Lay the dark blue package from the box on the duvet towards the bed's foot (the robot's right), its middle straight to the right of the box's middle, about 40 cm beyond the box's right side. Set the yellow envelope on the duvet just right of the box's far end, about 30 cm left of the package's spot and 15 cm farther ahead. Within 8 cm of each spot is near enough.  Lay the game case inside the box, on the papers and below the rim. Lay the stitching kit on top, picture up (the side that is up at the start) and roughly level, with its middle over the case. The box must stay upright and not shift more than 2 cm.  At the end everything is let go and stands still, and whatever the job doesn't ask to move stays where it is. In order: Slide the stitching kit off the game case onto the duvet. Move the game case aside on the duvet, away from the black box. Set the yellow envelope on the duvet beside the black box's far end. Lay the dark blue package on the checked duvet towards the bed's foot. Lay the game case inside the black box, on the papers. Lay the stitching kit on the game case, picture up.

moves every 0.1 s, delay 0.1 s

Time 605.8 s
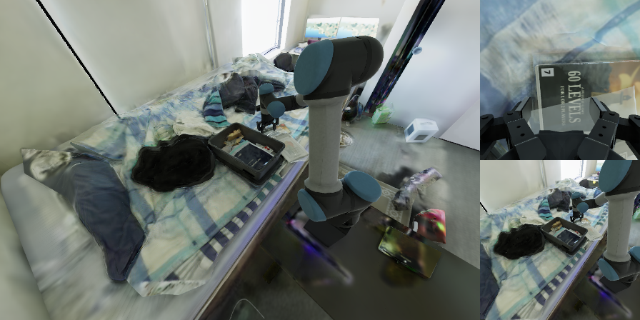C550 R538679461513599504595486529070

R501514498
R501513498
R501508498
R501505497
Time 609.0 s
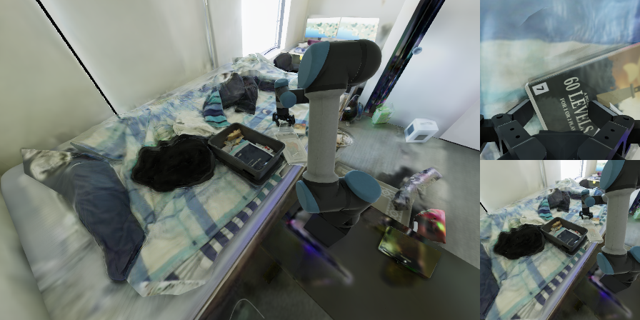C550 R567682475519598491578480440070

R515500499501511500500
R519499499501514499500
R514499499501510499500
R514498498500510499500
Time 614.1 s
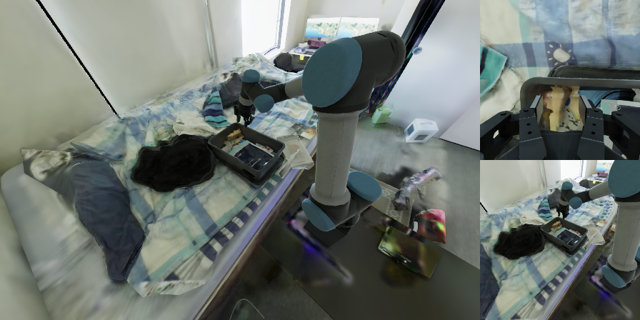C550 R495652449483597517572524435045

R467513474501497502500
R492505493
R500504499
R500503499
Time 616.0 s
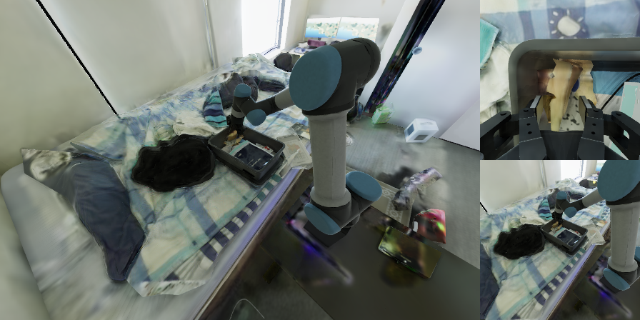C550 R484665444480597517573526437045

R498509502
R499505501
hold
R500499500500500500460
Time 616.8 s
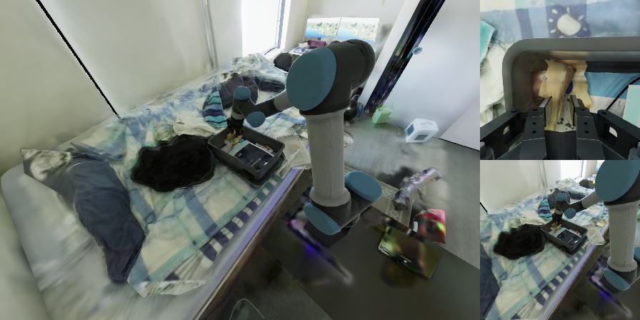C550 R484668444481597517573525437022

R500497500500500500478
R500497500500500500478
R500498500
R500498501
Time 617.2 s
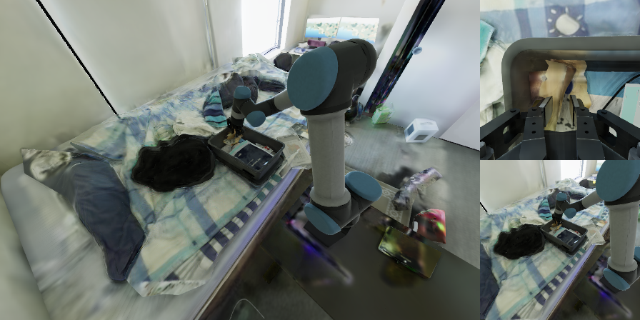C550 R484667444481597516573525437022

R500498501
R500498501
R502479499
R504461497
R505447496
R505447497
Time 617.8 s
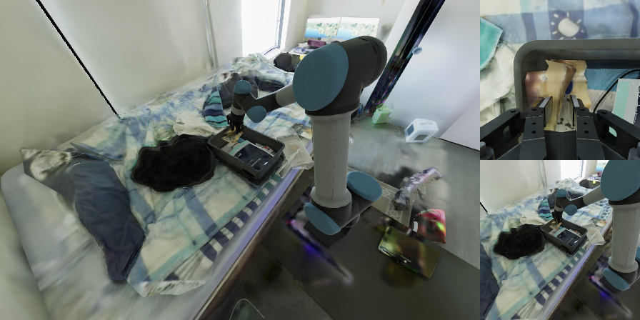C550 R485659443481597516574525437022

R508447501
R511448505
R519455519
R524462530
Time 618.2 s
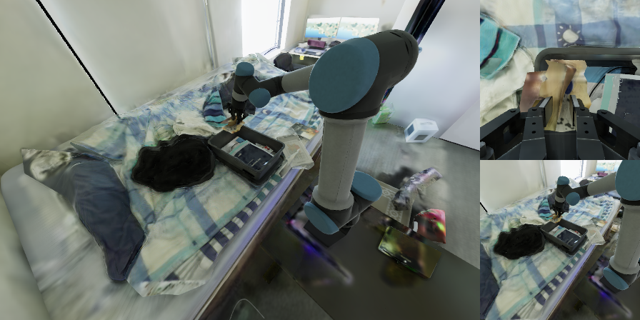C550 R488640444481597516574525437022

R529467538
R530468538
R519479525
R508491511
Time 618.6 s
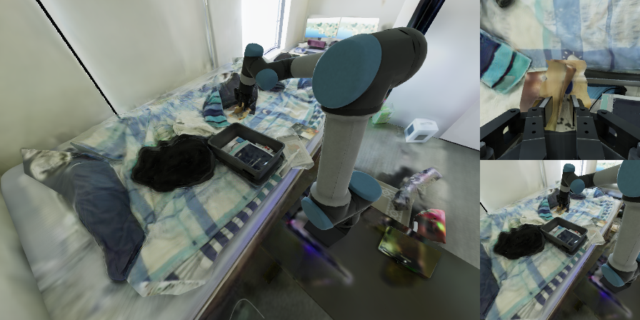C550 R498628456481597516573525437022

hold
hold
R510521519
R534567556
R560610583
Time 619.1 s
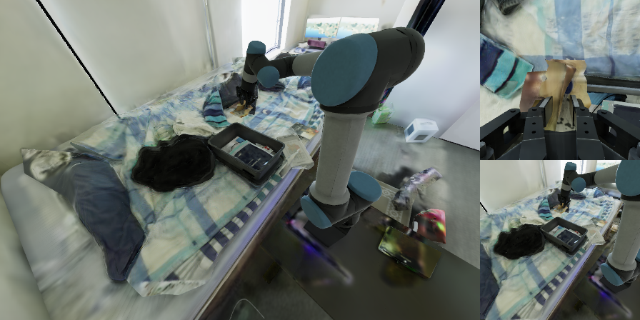C550 R501631462481597517573526437022

R547584558
R535559534
R514524511
R511520508
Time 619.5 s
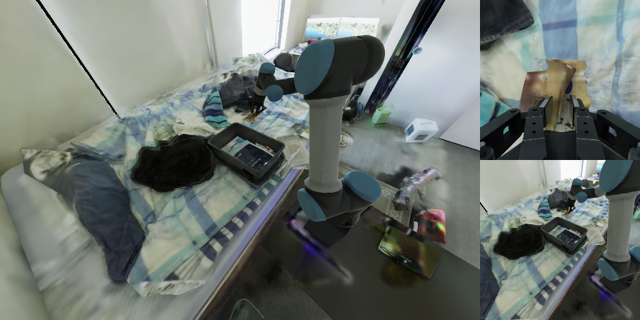C550 R517658482481597517573526437022

R501504498
R500504498
R500502499
hold
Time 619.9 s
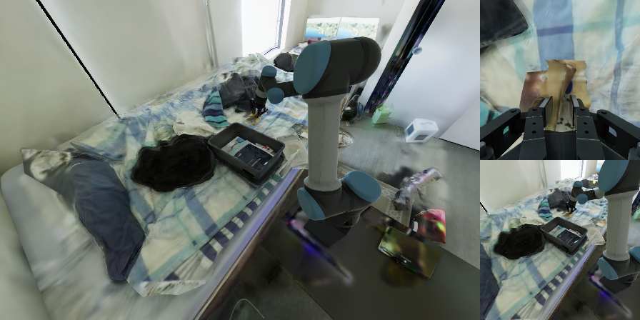C550 R518661483481597517573526437022

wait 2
R500506500
R500511500
R500514500
R500514500
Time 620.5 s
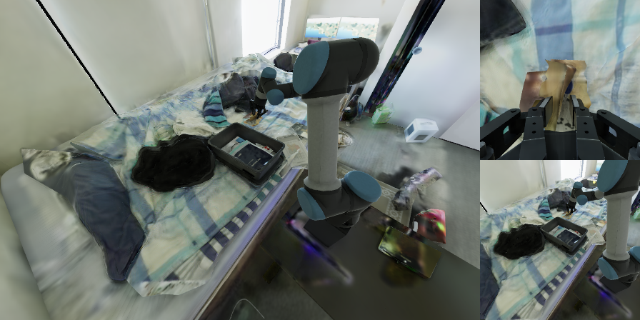C550 R518663483481597517573525437022

R500512500
R500511500
R500509499
R500508499
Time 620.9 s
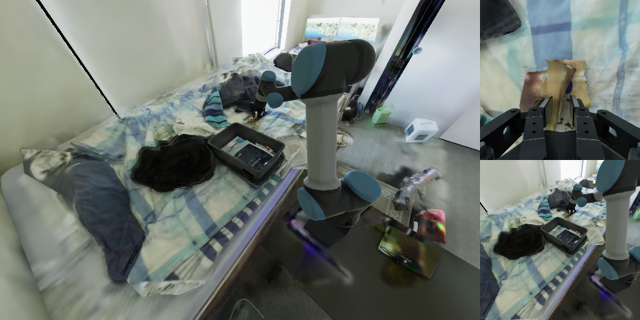C550 R518667483481597517573526437022

R500505499
R500502500
R500501500500500501528
R500501500500500501528
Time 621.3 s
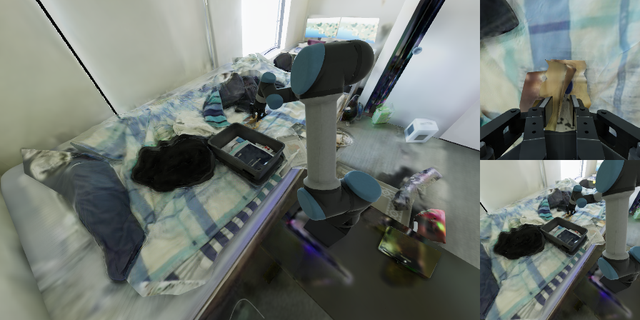C550 R518669483481597517573526437022

R500501500500500500528
R501500500500500500518
R503486497500500500506
R506471495
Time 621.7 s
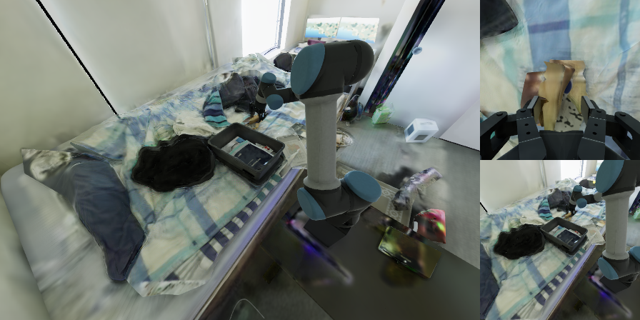C550 R518669483480597516573526437050

R501460485498500497500
R496459477497500495500
R486460465494500493500
R482462460493501492500
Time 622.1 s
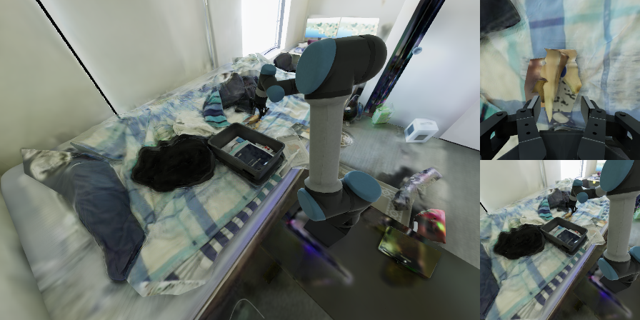C550 R518657476484598513574520436050

R477463456492501490500
R477463456493501490500
R485474472496500494500
R494486489
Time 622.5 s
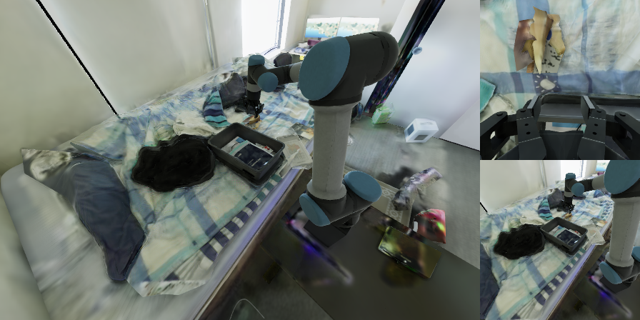C550 R510644459497600502575503434050

R500495501
R500495501
R500495501
R500497501
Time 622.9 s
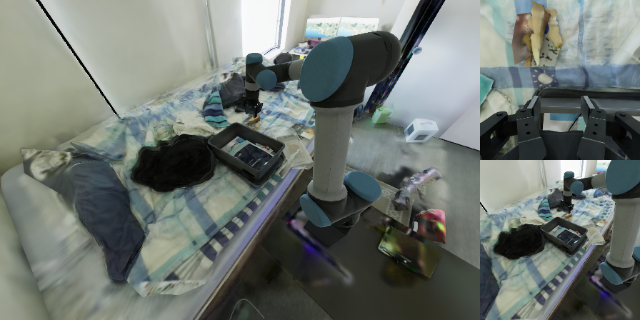C550 R510644459497600502575504434050

R500498501
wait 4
R492507490497500498500
R475524463490501493500
R457544430484502486500
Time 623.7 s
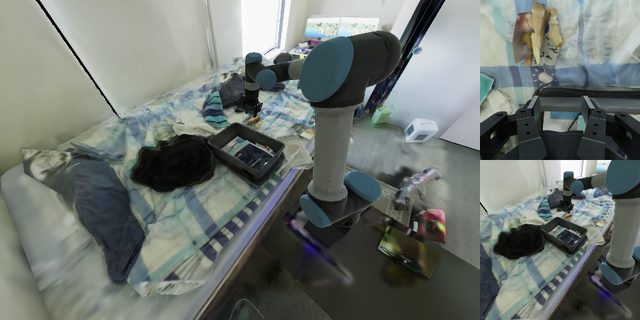C550 R508644457498600500575501434050

R452554408481502480500
R460550408484501478500
R475534433489500483500
R489517467495499491500
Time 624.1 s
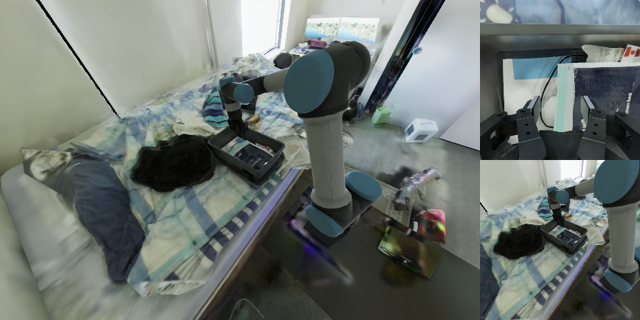C550 R493660427521596480571471435050

R497507492498500497500
R500504499
R500504499
R500504498
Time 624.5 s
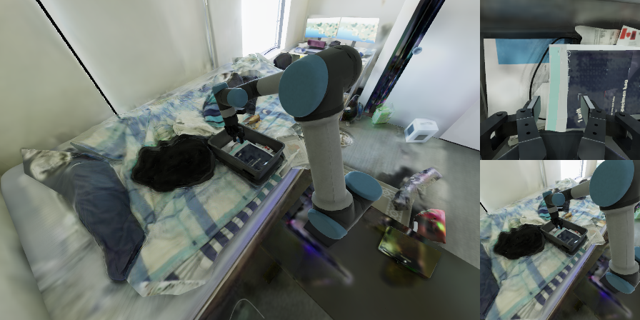C550 R491663422525594477569466436050

R500504498
R500503499
hold
hold
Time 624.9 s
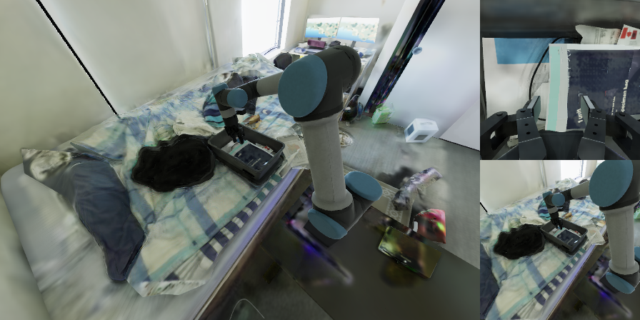C550 R491663422526594477569466436050

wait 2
R500506499500500501492
R501512499500500501492
R501518499500500500493
R502519499
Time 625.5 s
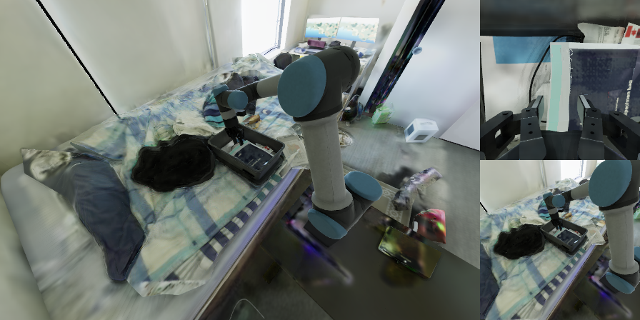C550 R491666422525594477569466436042

R502516500
R502514499
R501512500
R501512499
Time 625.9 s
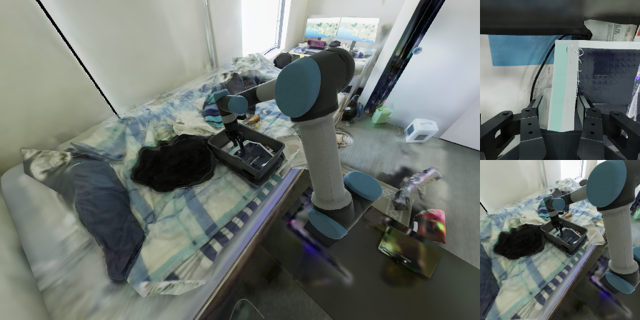C550 R491671422525594477569466436042

R502508499
R502505498
R502500499499500500491
R502498498499500500491
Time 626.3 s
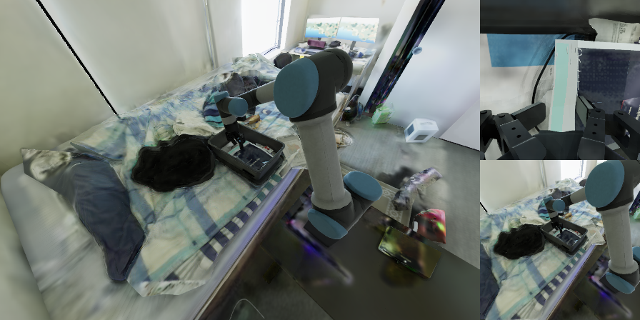C550 R491673422525594477569466436041

R502497498499500500483
R502497499500500500491
R502497499500500500483
R502497499500500500491
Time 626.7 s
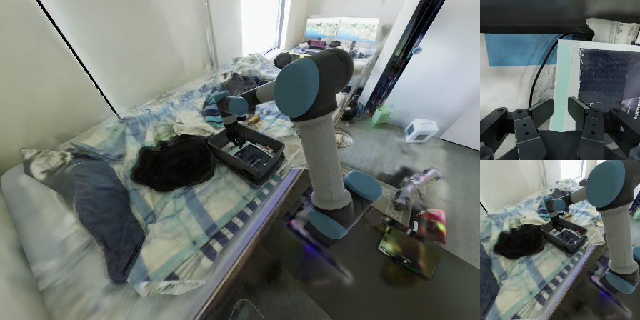C550 R492672421525594476569465437023

R501497499500500500477
R501498500500500500485
R501498500500500500487
R501498500501500500489
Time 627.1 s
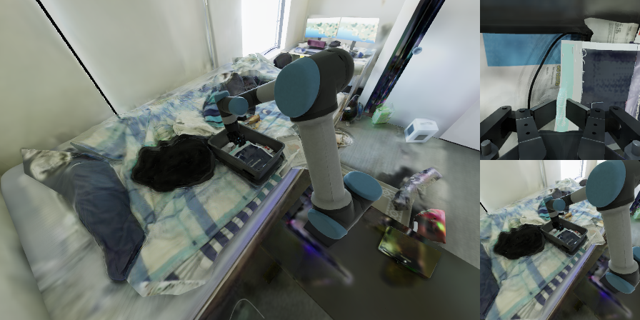C550 R492672421526594476569465437005

R501498500
hold
hold
hold
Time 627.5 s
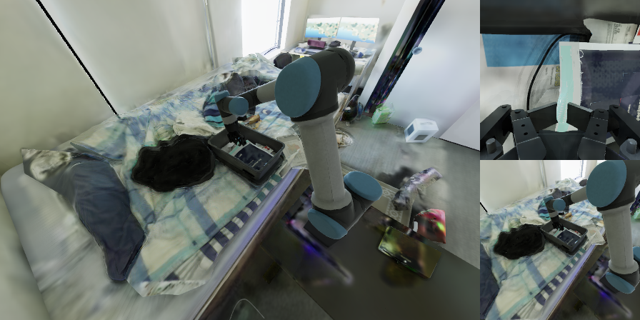C550 R492672421526594477569465436000

hold
hold
hold
R501493499
R502484499
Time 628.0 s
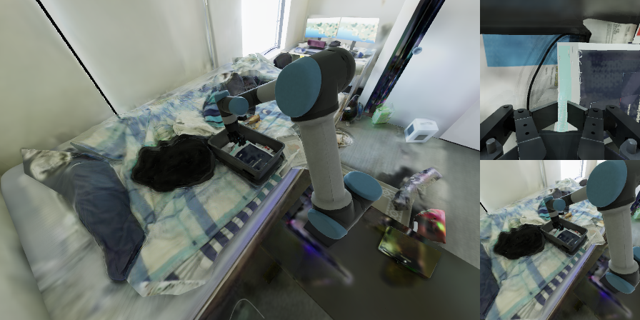C550 R492671421526594477569466436000

R505467496
R508455493
R511446491
R511446491
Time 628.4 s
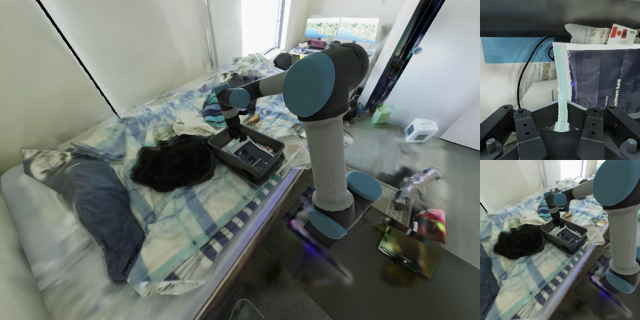C550 R495657418526594477569465436000

R511445492
R511445492
R512445492
R511446491
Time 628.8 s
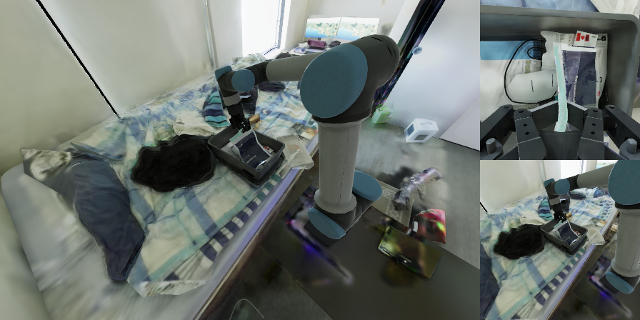C550 R499640415526594477569465436000

R511446491
R512446492
R517447499
R521449505
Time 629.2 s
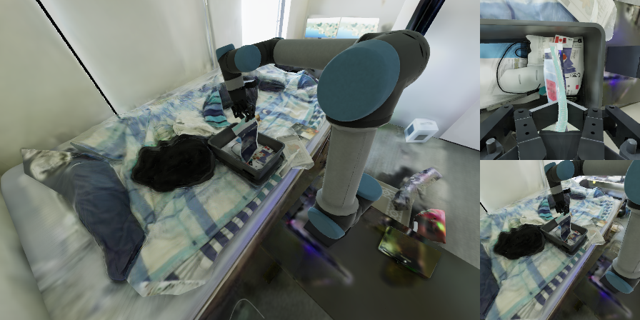C550 R503620412526594477569465436000

R527453515
R530456520
R520474515
R509489506
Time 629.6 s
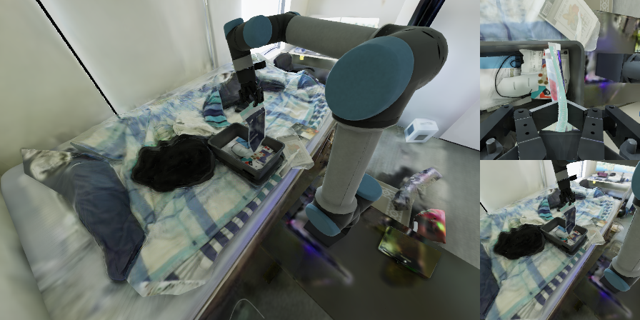C550 R513604416526594477569465436000

R500500500
R501501501
R500500500
hold
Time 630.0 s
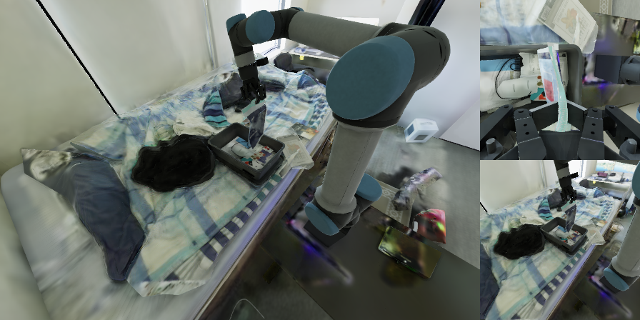C550 R514603417526594477569466436000

hold
hold
hold
hold
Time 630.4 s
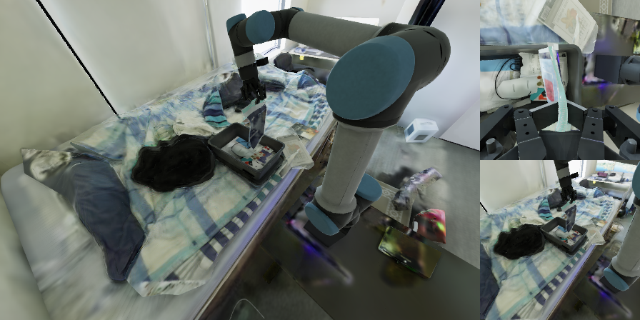C550 R514603417526594477569466436000

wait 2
R504500505
R508500509
R511499512
R511499512
R512500513
